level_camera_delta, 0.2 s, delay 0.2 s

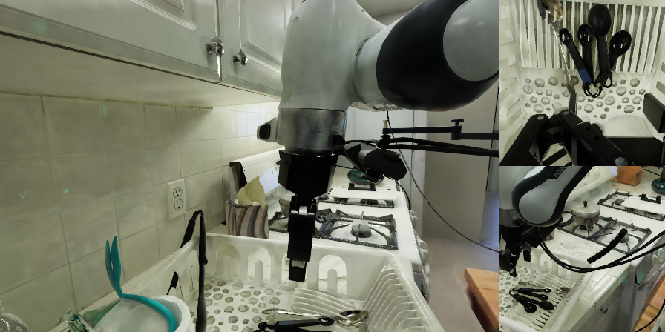R 64 196 327, -8 100 2, -23 0 -97, 71. Camera 373, -1 16 99, 100 4 0

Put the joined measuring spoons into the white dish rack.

R516494496499502498499
